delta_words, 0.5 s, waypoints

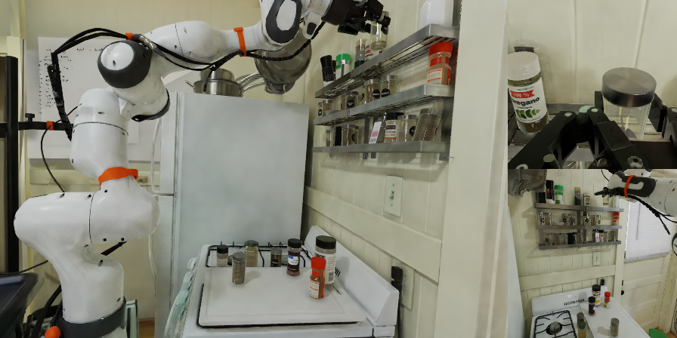R 329 -371 716, 96 19 19, 20 -2 -98, 44. Camera 484, 0 7 100, 100 -6 0

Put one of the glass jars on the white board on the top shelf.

R right 51 up 14 away 10 tipaway 1 ccw 1 close 40
